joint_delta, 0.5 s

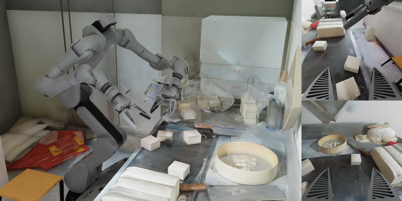R joints -97 -27 50 -154 76 -58 -29, 414 -418 232, 82 -13 -56, -16 -99 0, 118. L joints 6 26 53 -101 -14 41 -64, 433 -173 185, -13 -75 -65, -98 18 0, 119. Camera 934 -1729 861, -32 88 -34, 94 34 0

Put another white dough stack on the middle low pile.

R476505564540487510565502 L345249683918504257440499
